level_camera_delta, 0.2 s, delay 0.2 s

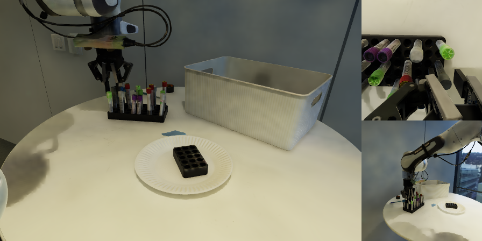R -212 261 753, -1 100 -1, -100 -1 9, 31. Camera 346, 1 44 90, 100 -3 0

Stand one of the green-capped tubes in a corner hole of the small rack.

R503460497498501500499
